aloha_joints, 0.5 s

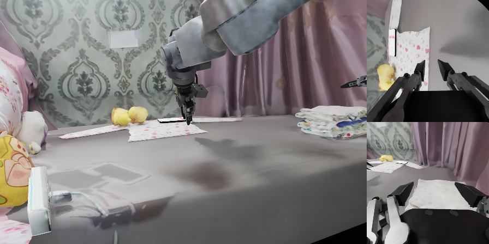R joints -101 74 34 127 13 -13 -2, 414 -224 182, 95 13 -30, 14 -99 1, 98. L joints 23 -44 10 -70 18 -2 52, 645 324 72, 49 -29 -82, -86 -3 -50, 34. Camera -248 770 263, 88 -43 -20, -44 -90 -1
[0.397, -0.773, 0.177, -1.215, 0.316, -0.035, 0.916, 0.35, -1.764, 1.289, 0.589, 2.224, 0.220, -0.231, -0.038, 1.00]

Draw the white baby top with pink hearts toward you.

[0.311, -0.859, 0.231, -1.050, 0.387, -0.115, 0.905, 0.35, -1.764, 1.289, 0.589, 2.224, 0.220, -0.231, -0.038, 1.00]
